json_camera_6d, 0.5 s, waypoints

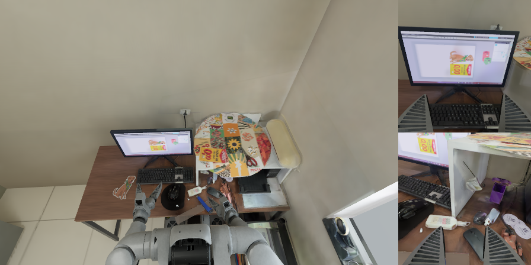R 99 420 1263, -37 -25 90, 89 -37 27, 70. L -290 309 1132, -1 -49 87, 100 -4 -1, 119. Camera 1398, -1 -63 -77
{"right": {"position": [0.099, 0.420, 1.263], "rotation": [-0.265, -0.897, -0.355, 0.891, -0.369, 0.266], "gripper": 0.070}, "left": {"position": [-0.290, 0.309, 1.132], "rotation": [-0.043, -0.871, -0.489, 0.999, -0.044, -0.010], "gripper": 0.119}}

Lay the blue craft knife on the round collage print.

{"right": {"position": [0.052, 0.473, 1.314], "rotation": [-0.369, -0.875, -0.313, 0.802, -0.470, 0.368], "gripper": 0.052}, "left": {"position": [-0.290, 0.309, 1.132], "rotation": [-0.043, -0.871, -0.489, 0.999, -0.044, -0.010], "gripper": 0.119}}
